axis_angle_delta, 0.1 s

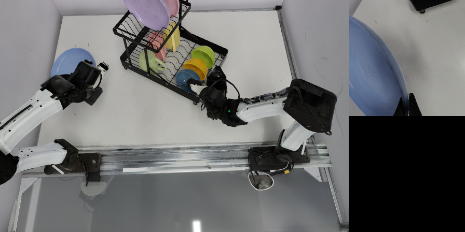R 292 -168 184, 98 -17 -12, -15 -19 -97, 30. L 247 311 183, 58 11 -81, -49 -74 -46, 6. Camera -240 3 1009, 40 0 -92, -4 -100 -2

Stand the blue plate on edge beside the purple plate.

right position: 0.0 -0.1 0.2; rotation: 0.74 -0.50 -0.45 0.5; gripper: 3.0
left position: 2.8 -2.4 4.3; rotation: -0.42 -0.89 0.19 11.0; gripper: 0.0
